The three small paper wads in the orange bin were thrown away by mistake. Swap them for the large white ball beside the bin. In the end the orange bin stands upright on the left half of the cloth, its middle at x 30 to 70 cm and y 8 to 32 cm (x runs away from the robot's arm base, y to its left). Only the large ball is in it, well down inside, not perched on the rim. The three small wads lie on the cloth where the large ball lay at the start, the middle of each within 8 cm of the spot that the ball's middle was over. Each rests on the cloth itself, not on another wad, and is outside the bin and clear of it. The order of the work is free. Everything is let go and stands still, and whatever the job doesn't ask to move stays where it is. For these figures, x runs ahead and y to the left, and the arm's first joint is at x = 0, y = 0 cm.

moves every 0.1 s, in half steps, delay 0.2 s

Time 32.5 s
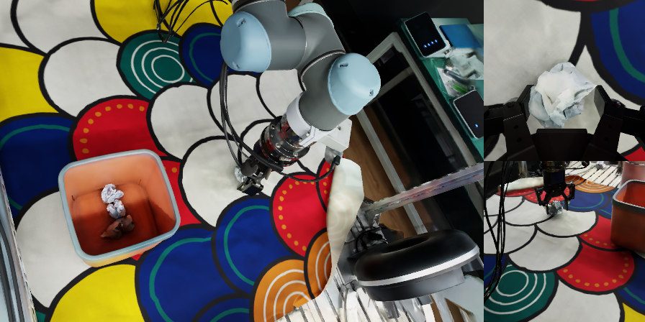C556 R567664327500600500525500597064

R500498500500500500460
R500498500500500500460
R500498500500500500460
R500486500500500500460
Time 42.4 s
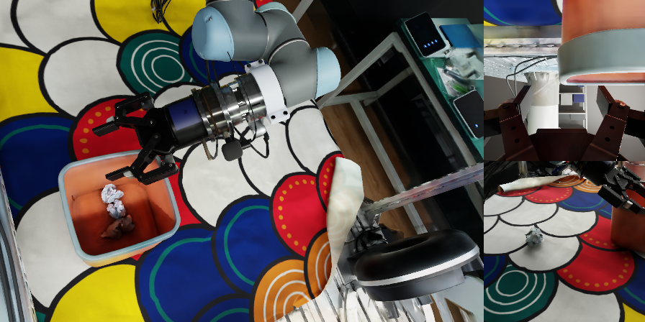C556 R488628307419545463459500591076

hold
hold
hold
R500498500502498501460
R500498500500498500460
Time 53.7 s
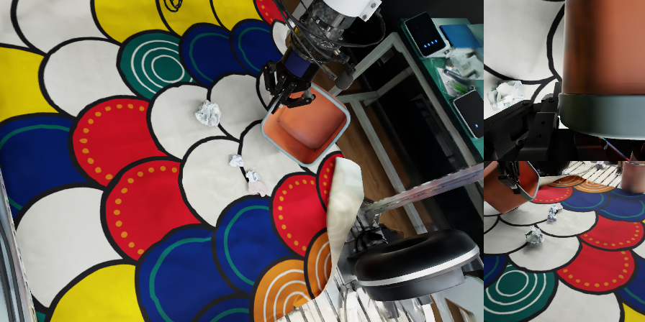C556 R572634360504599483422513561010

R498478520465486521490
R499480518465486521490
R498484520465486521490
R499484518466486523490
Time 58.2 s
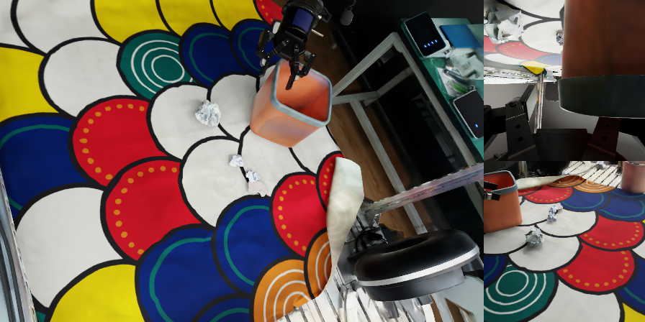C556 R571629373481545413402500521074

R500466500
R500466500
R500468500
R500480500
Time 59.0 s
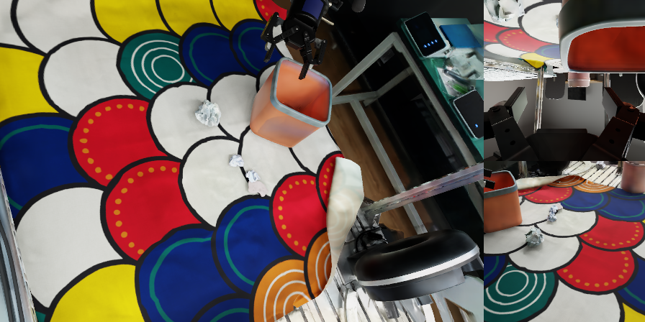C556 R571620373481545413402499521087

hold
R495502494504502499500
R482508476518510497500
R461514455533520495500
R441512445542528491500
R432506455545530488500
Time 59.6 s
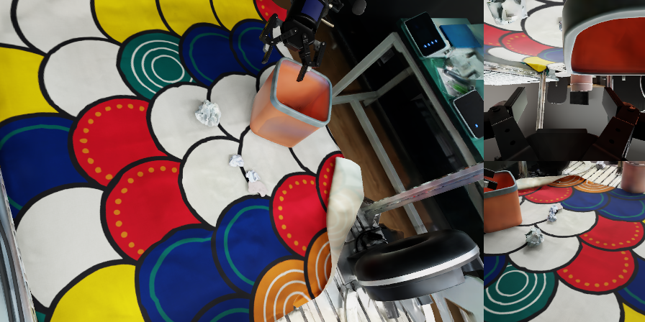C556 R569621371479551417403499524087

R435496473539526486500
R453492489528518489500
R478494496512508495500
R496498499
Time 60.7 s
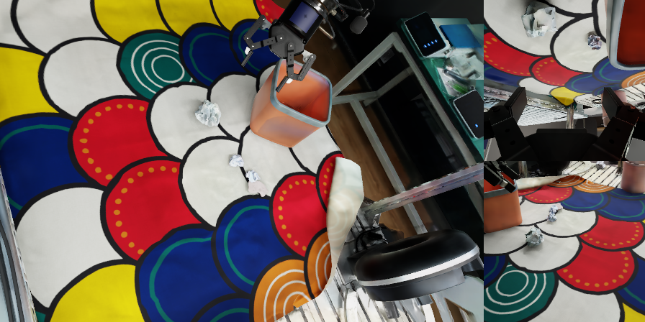C556 R555622363470576442410497543087

R449588498538532476500
R449588502542536471500
R457582506542540464500
R467568505540542462500
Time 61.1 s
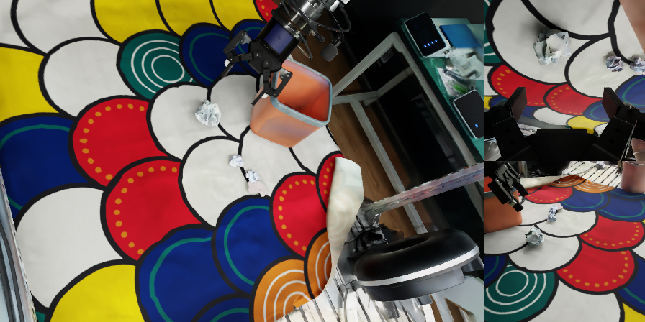C556 R547636363472589464417497556087

R479550502534540462500
R486534498529534465500
R491520495519528470500
R495510494512518481500
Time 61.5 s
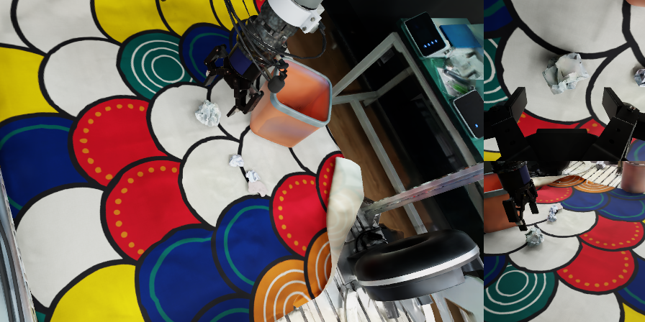C556 R542648364489599492434499575087

R499504498504508493500
hold
hold
hold
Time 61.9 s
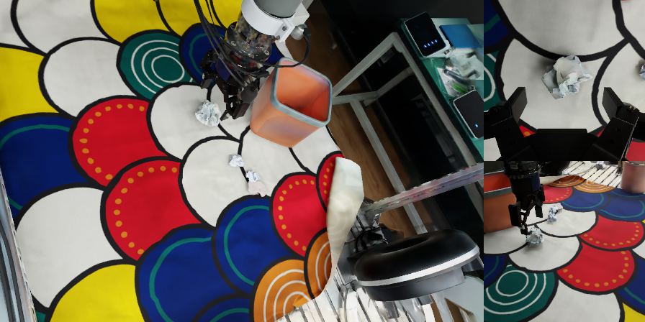C556 R541650363500600500442500581087

hold
R501528498
R501580498
R499602502
R499566504
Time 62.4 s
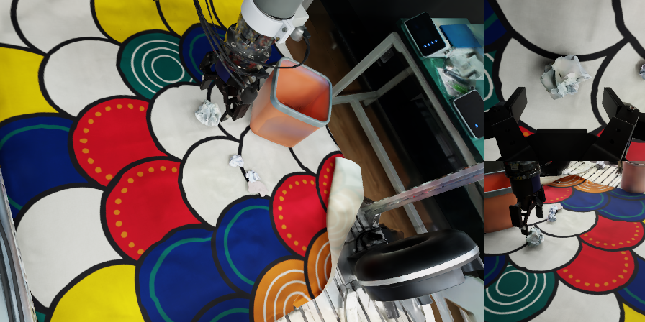C556 R541653363500600499442500581087

R499520502
hold
hold
hold
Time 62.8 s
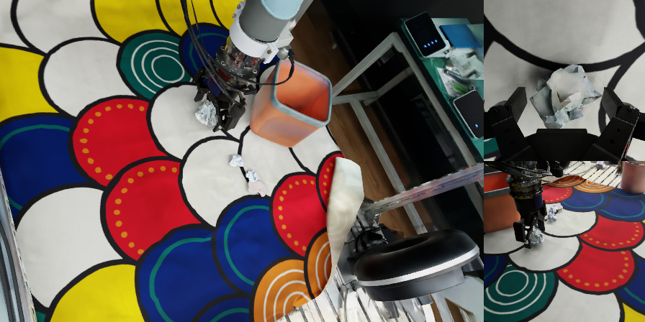C556 R541663363500600500442500581087

R499500502502500501460
R499500502502500501460
R500500500500500500460
R500500500498500499460
R500498500500500500460
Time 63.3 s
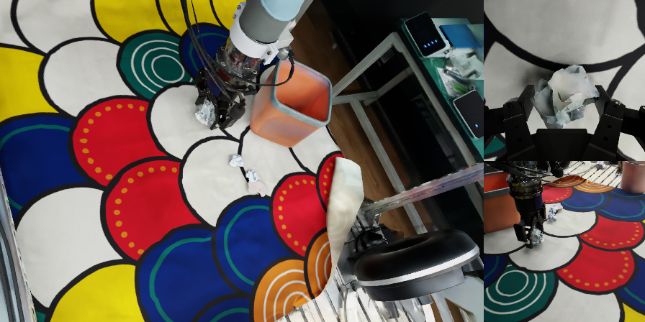C556 R541663363500600500442499581063

R500498500500500500460
R500498500500500500460
R500500500500500500460
R499486502
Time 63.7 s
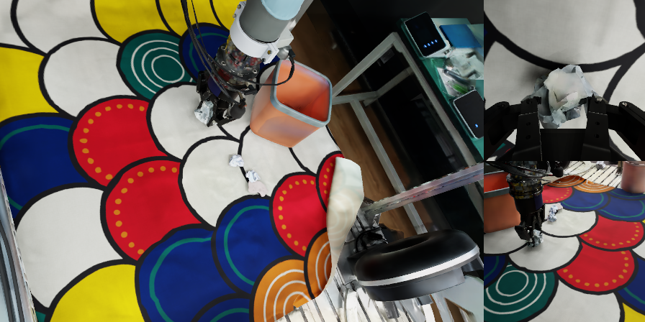C556 R541663363500600500442500581045

R500474500
R501466498
R501466498
R500478500
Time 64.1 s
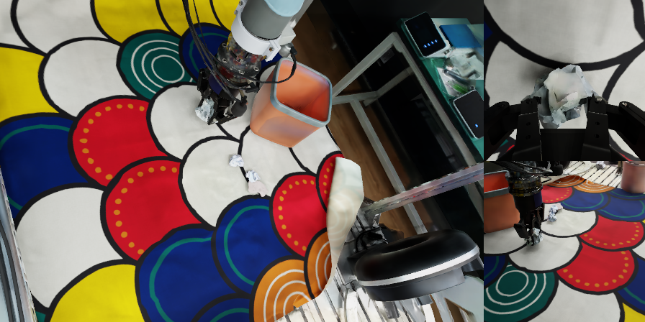C556 R541662364500600500442499581045

R501490498
hold
hold
R512482495
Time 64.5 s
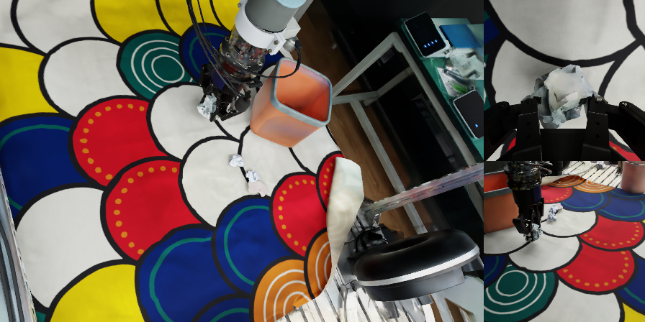C556 R541657363500600500442499581045

R539436488
R573382486
R593346494
R588350507
R561392513500502500490
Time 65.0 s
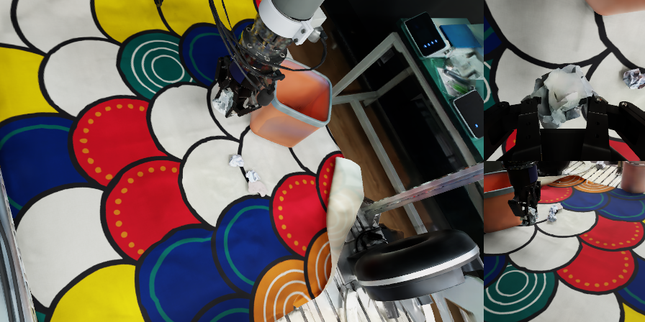C556 R547647362500600500442500581045

R529450508
R508488502
hold
hold
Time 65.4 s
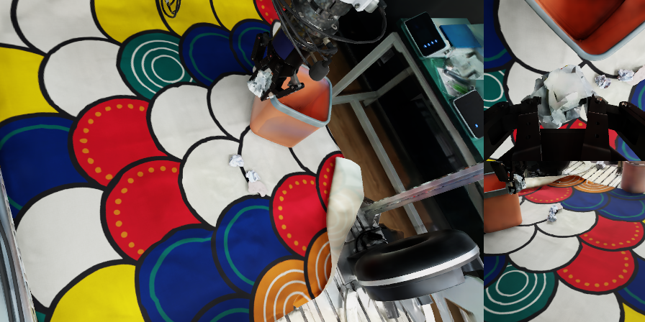C556 R559626363500600500443500582045

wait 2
R543492508
R637476538
R719466576500502500490
R704472586
R607488554
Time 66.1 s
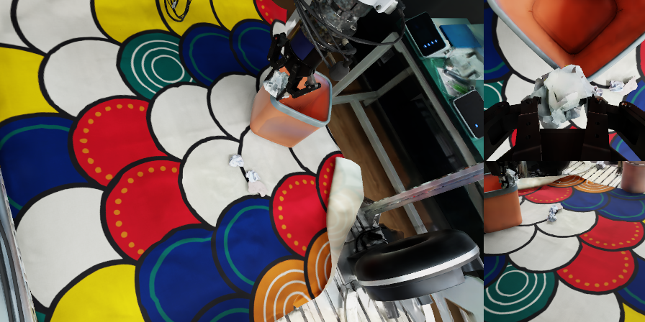C556 R574623367500600500443500582045

R528498517
hold
hold
hold
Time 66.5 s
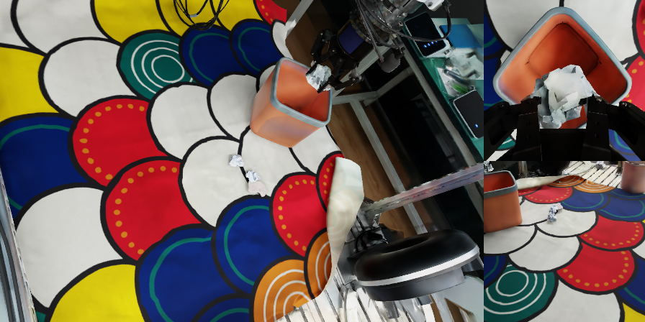C556 R593621376500600500443500582045

R501518496
R507566492
R507628490
R504674493
R497682503
R491660510
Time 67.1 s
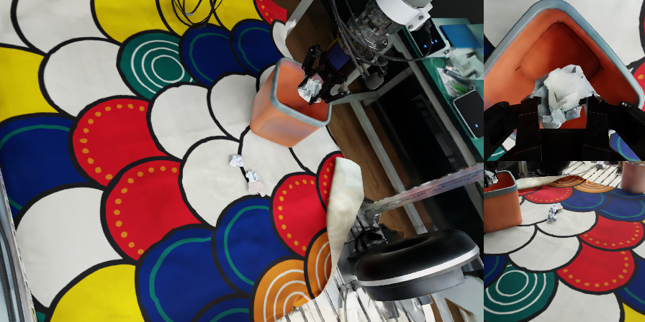C556 R594635374500600500443500582045

R490608512
R494550507
R498512501
hold
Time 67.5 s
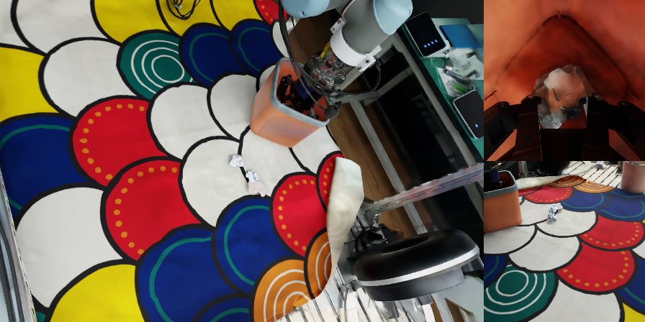C556 R593661375500600500443500582045

hold
hold
R499500502500502500523
R499500502500502500523
R500500500500500500523
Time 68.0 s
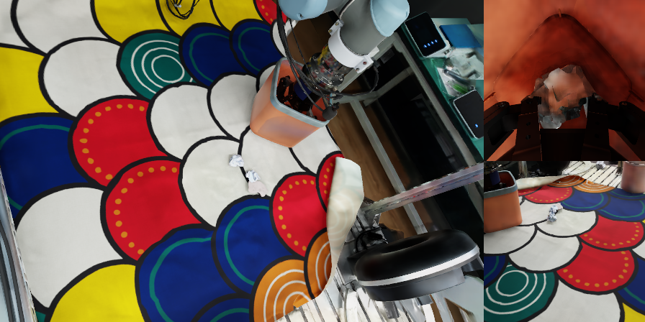C556 R593662375500600500443500582045

R500498500500500500518
R500486500500500500506
R500476500
R502478499
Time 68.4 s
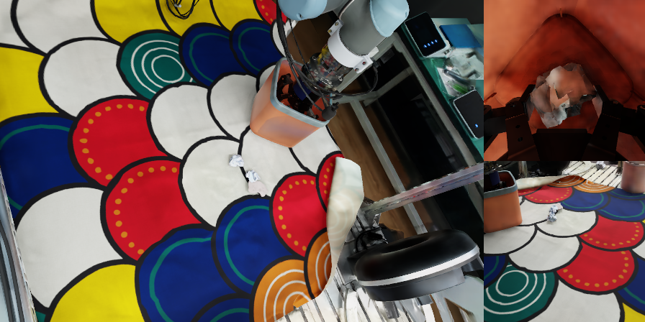C556 R593662376499600500444499583068

R502490499
hold
hold
hold
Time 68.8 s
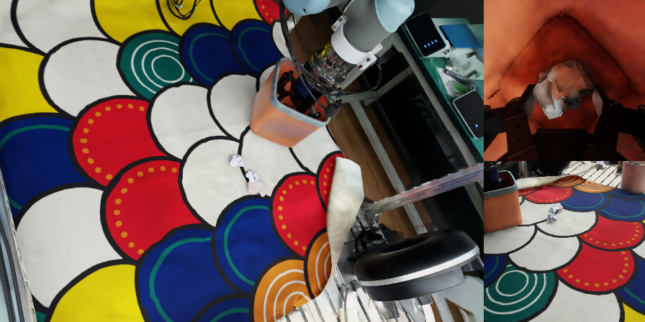C556 R593659376499600500444499583068

R503480497
R509432490
R510370486
R509322490
R499310502
R490328512
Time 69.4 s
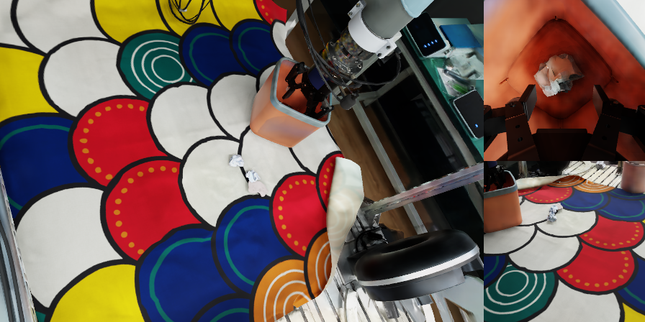C556 R594648374499600500444499583068

R490382514
R493444508
R499488502
hold
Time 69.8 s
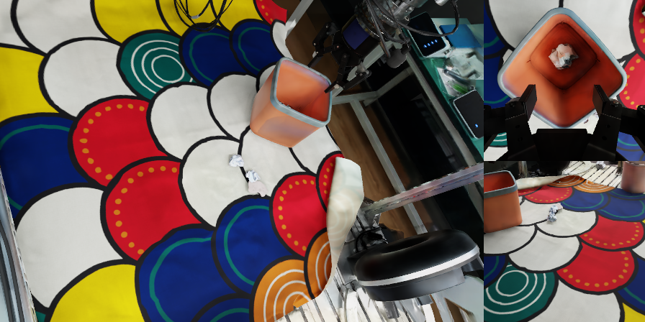C556 R593616375499600500444500583068

hold
hold
hold
hold
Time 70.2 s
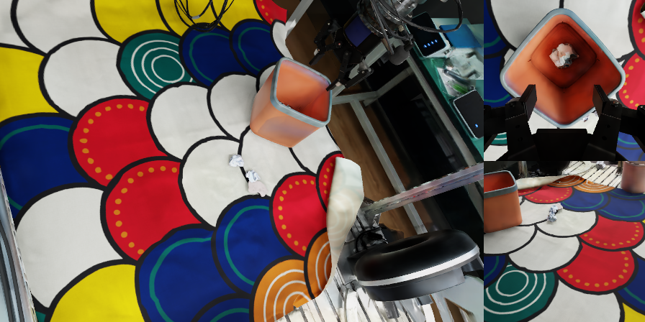C556 R593615375499600500444500583068

hold
hold
hold
hold
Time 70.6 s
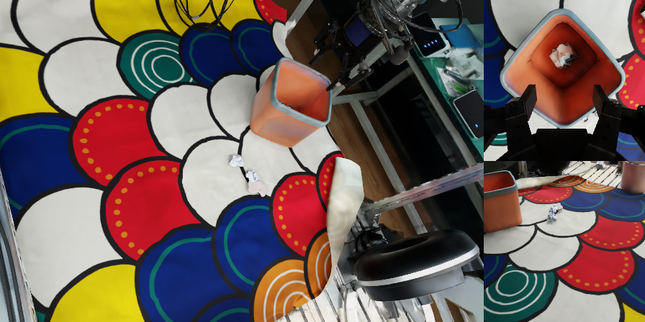C556 R593616375500600500444500583068

hold
hold
hold
hold
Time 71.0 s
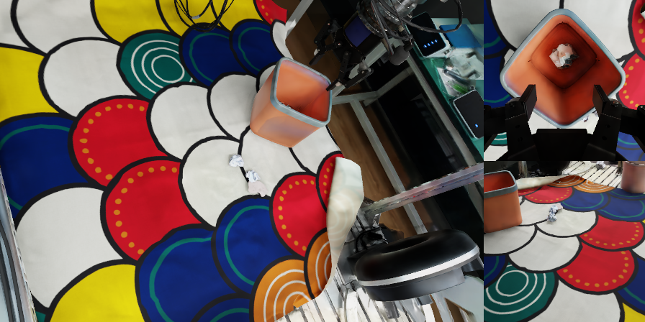C556 R593616375499600500444500583068

done
